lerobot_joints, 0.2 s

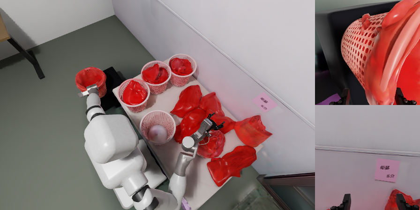R joints 19 24 -31 -110 25 26 -33, 590 -144 686, 100 5 -2, 5 -100 6, 69. L joints 2 41 -58 -23 -116 -6 27, 53 844 236, 3 58 -81, 11 81 58, 70. Camera 77 -215 1576, 26 37 -89, 81 -58 0
{"right_j1.pos": 19.0, "right_j2.pos": 23.5, "right_j3.pos": -30.6, "right_j4.pos": -109.8, "right_j5.pos": 24.9, "right_j6.pos": 26.1, "right_j7.pos": -33.4, "right_grip.pos": 99, "left_j1.pos": 2.3, "left_j2.pos": 41.5, "left_j3.pos": -57.9, "left_j4.pos": -23.1, "left_j5.pos": -116.0, "left_j6.pos": -5.5, "left_j7.pos": 26.8, "left_grip.pos": 99}

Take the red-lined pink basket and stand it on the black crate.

{"right_j1.pos": 19.0, "right_j2.pos": 23.5, "right_j3.pos": -30.6, "right_j4.pos": -109.8, "right_j5.pos": 24.9, "right_j6.pos": 26.1, "right_j7.pos": -33.4, "right_grip.pos": 100, "left_j1.pos": 7.1, "left_j2.pos": 36.5, "left_j3.pos": -59.6, "left_j4.pos": -35.1, "left_j5.pos": -116.6, "left_j6.pos": -8.3, "left_j7.pos": 31.7, "left_grip.pos": 100}
